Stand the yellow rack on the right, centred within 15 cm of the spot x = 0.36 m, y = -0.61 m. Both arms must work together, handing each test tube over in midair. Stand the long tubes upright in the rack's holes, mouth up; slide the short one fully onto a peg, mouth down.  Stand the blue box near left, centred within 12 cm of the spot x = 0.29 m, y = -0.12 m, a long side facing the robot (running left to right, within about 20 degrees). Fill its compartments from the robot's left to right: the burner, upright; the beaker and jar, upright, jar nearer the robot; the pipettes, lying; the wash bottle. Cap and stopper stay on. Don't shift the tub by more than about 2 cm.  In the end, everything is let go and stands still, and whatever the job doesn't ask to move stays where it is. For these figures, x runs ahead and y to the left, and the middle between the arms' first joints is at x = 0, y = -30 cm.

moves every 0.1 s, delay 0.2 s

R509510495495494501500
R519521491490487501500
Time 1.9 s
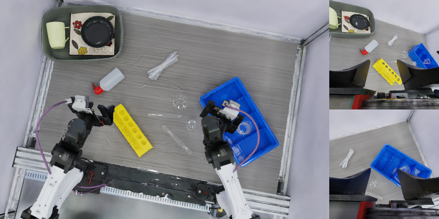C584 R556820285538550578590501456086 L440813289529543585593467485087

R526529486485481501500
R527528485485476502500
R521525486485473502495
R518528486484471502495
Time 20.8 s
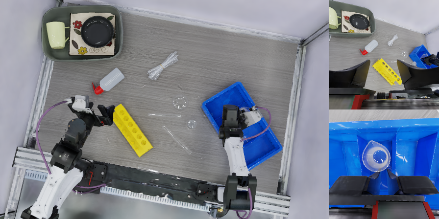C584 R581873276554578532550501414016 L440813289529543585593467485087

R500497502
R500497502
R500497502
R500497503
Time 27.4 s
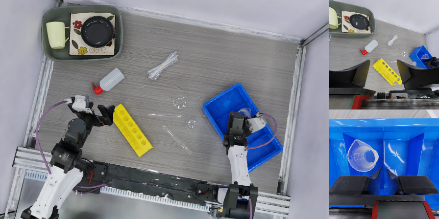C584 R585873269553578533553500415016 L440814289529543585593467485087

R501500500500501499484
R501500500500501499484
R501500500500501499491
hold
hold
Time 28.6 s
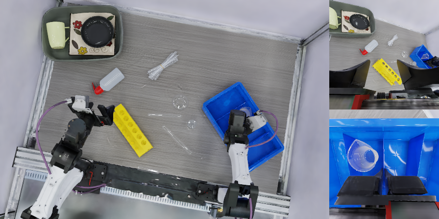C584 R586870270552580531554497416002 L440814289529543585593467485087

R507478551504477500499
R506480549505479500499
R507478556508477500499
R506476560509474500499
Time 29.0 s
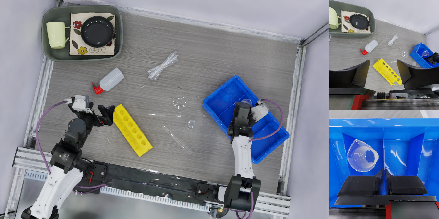C584 R588869279547581534564495424002 L440814289529543585593467485087

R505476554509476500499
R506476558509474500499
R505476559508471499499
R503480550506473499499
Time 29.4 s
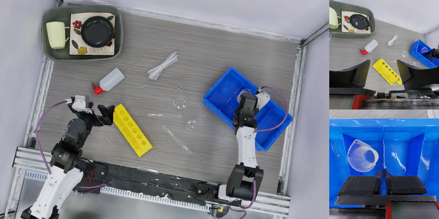C584 R591869290540582541576497435002 L440814289529543585593467485087

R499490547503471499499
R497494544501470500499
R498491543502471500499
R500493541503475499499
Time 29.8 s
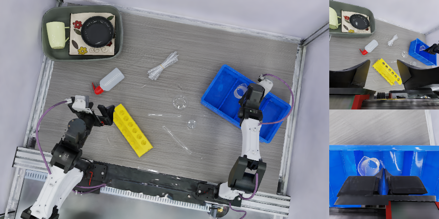C584 R594866304532579552585499448002 L440814289529543585593467485087

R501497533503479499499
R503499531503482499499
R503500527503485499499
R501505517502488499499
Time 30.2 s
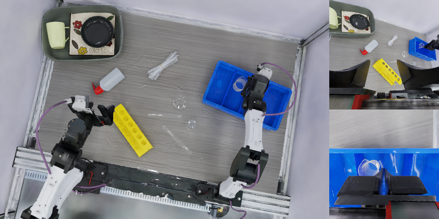C584 R595866315523578558593500463002 L440814289529543585593467485087

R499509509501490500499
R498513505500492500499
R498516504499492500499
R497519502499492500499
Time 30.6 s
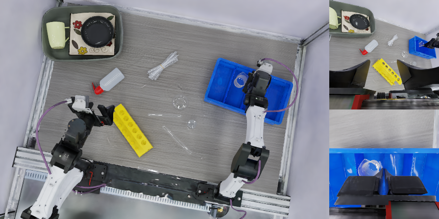C584 R596866319521577560594500467002 L440814289529543585593467485087

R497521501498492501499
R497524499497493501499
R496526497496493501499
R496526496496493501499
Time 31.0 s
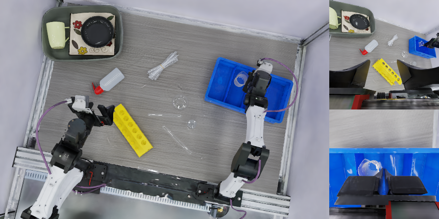C584 R596866320521576562595500468002 L440814289529543585593467485087

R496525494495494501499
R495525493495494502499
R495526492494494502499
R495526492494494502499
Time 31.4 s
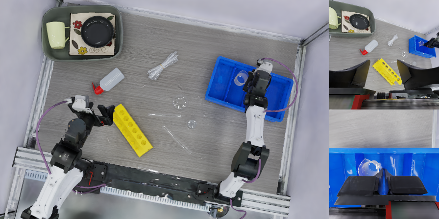C584 R596866321521575563595500469002 L440814289529543585593467485087

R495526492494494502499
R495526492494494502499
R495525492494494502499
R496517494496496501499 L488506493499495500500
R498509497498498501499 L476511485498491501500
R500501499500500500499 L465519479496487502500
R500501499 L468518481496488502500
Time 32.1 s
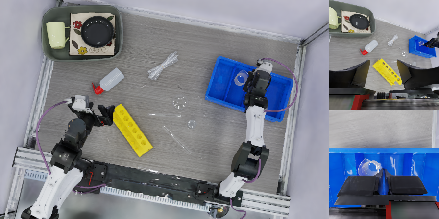C584 R596866322521574564595500469002 L440814288528544585593467486087

R500501499500500500514 L466518481497486501500
R500501499500500500510 L464519480497486500500
R500501499500500500508 L466521481496487500500
R496495498498498502500 L462519480497484500500
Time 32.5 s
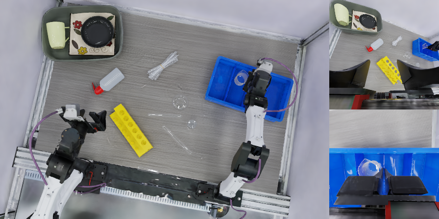C584 R597866321522574563595499468008 L431815283519542589594467495087

R494490495497498503500 L463517480498484500500
R493486494496497503500 L464519481498484500500
R494469498499497502500 L473516486497488500500
R495453504502497501500 L488512492497495500500
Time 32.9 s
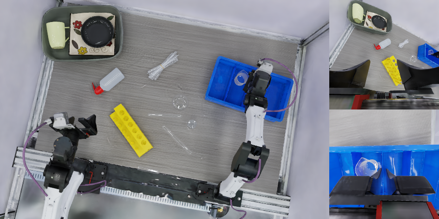C584 R597867320523576560594498467012 L419818277505541591594467510087

R495443507504497500500 L499511496496500500500
R481446501504494500500 L502510498497502500500
R468455491502492500500 L501509498497502500500
R456463483501489500500 L501509498497502500500
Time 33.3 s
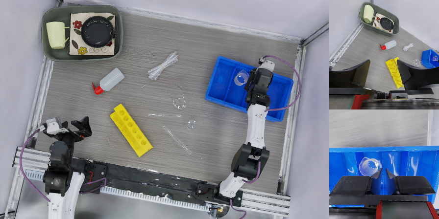C584 R597860320522578559594498467012 L413820275497541591592467518087

R447470481500487500507 L501506498
R446478478498487500507 L501504499
R448484478497488500506 L501502499
R462487482498491500500
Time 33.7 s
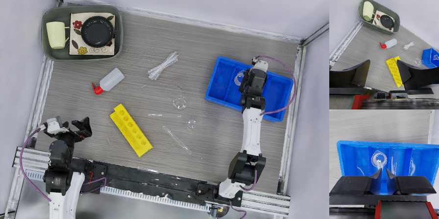C584 R587853317519578560596498474015 L414822275498543590592467518087

R463487481498491500505
R462485481499491501500
R455484478499489501500
R461483482500491501500
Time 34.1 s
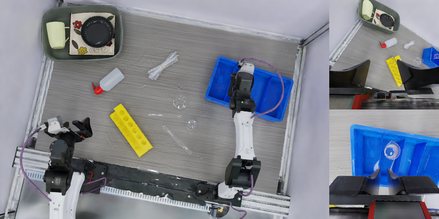C584 R576853313514580558598496481019 L414822274498544590593467518087

R461483482499491501500
R461484481499491501500
R455487477497490501500
R462487480498491501500
